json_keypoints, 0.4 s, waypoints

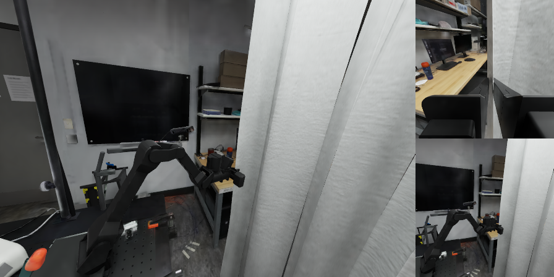R 565 178 162, 96 27 -9, 27 -96 -1, 3. Camera 170 -345 504, 36 89 -27, 93 -36 7
{"arm": {"points": [449.4, 146.5, 172.4, 561.5, 189.6, 162.0, 567.6, 167.3, 161.9]}}

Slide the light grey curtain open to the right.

{"arm": {"points": [448.5, 119.9, 174.1, 561.8, 159.4, 163.8, 566.8, 140.1, 163.7]}}
